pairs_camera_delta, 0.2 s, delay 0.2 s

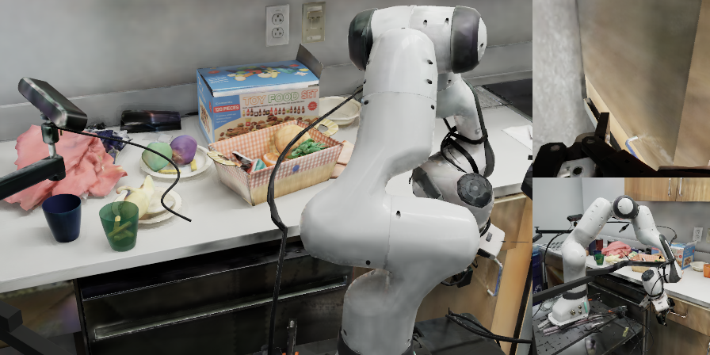R 415 206 1606, 5 55 84, -30 -79 54, 88. Camera 1016, 0 -87 -49

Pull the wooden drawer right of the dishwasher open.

position x=+22 y=+26 z=-48 rotation rx=-6.7 ry=+2.4 rz=-2.5 grip=-1
